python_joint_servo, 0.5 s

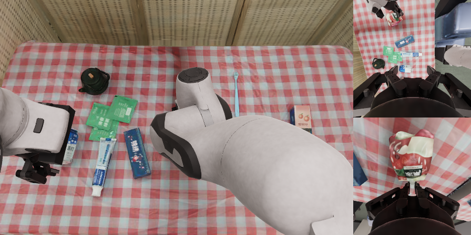R joints 27 24 -3 -124 1 129 -49, 438 -60 46, -29 -14 -95, 45 -89 -1, 14. L joints 1 -42 0 -153 -1 113 46, 339 250 324, 4 -2 -100, -100 -1 -4, 85. Camera 233 -7 846, 37 3 -93, 11 -99 1
right.servo_j([0.465, 0.415, -0.044, -2.169, 0.010, 2.258, -0.847])
right.gripper.move(0.014)
left.servo_j([0.012, -0.724, 0.001, -2.664, -0.020, 1.981, 0.798])
left.gripper.move(0.085)

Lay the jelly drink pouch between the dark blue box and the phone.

right.servo_j([0.476, 0.490, -0.042, -2.106, 0.018, 2.255, -0.811])
right.gripper.move(0.000)
